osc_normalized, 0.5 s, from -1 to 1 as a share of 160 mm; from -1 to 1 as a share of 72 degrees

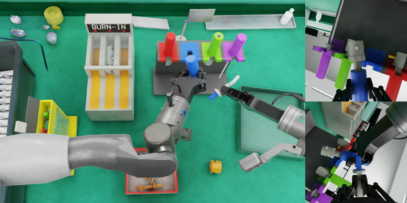R 410 -167 272, 62 71 -32, -12 50 86, 7. L 486 -107 229, 84 -40 -37, 27 90 -35, 26. Camera 155 24 838, 38 -3 -93, -2 -100 2

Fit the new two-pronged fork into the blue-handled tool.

[0.103, -0.012, 0.088, -0.115, -0.441, 0.167, 1.00, -0.097, 0.009, -0.073, -0.415, 0.219, 0.073, 1.00]
